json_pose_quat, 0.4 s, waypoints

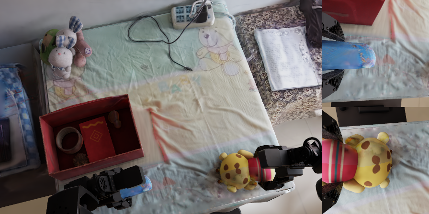R 276 -260 34, 6 33 -94, 99 -17 0, 76. L 319 157 59, 4 -33 -94, -100 -5 -2, 60. Camera 210 76 1014, 34 -8 -94, -24 -97 0
{"right": {"position": [0.276, -0.260, 0.034], "rotation": [0.110, -0.753, -0.636, -0.132], "gripper": 0.076}, "left": {"position": [0.319, 0.157, 0.059], "rotation": [0.107, 0.713, -0.682, 0.127], "gripper": 0.060}}

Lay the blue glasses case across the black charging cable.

{"right": {"position": [0.274, -0.261, 0.031], "rotation": [0.113, -0.755, -0.633, -0.128], "gripper": 0.055}, "left": {"position": [0.320, 0.156, 0.060], "rotation": [0.108, 0.711, -0.683, 0.129], "gripper": 0.037}}
